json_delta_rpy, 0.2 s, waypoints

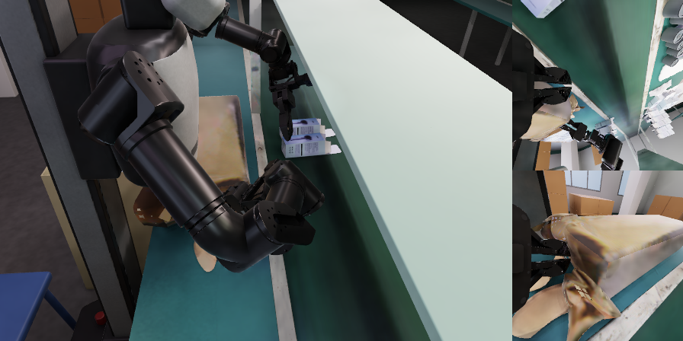R 123 58 72, -56 56 -61, 60 -24 -76, 3. L 361 302 149, 1 -78 -62, -47 -55 69, 3. Camera 181 -809 818, 6 81 -58, 100 -7 0

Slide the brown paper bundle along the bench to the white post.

{"right": {"position": {"x": -0.1, "y": -2.3, "z": -3.1}, "rotation": {"roll": -0.4, "pitch": -0.1, "yaw": 0.1}}, "left": {"position": {"x": -0.1, "y": 0.1, "z": 0.1}, "grip": 0.04}}
